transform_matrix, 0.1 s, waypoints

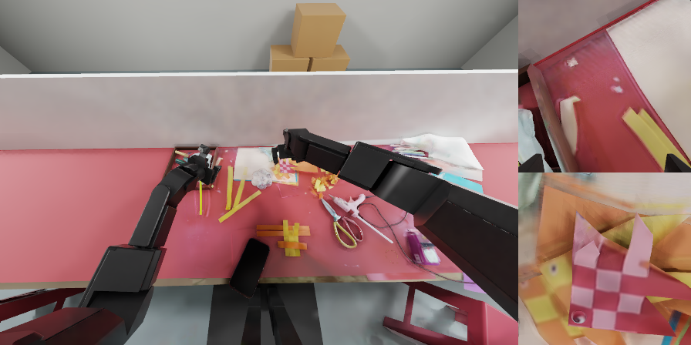R 583 -101 64, 5 5 -100, 12 -99 -5, 100. L 539 213 116, 73 -30 -61, -48 -87 -15, 62. Base. Camera 217 26 617, 49 0 -87, -1 -100 0
right matrix: 0.992 0.118 0.052 0.583 0.115 -0.992 0.053 -0.101 0.058 -0.047 -0.997 0.064; gripper: 0.100
left matrix: 0.484 -0.476 0.735 0.539 -0.402 -0.866 -0.297 0.213 0.778 -0.152 -0.610 0.116; gripper: 0.062
base: 0.000 0.000 0.000

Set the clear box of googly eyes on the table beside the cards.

right matrix: 0.967 0.244 0.074 0.583 0.237 -0.967 0.098 -0.099 0.096 -0.078 -0.992 0.067
left matrix: 0.444 -0.597 0.668 0.517 -0.479 -0.788 -0.386 0.196 0.757 -0.149 -0.637 0.118; gripper: 0.049
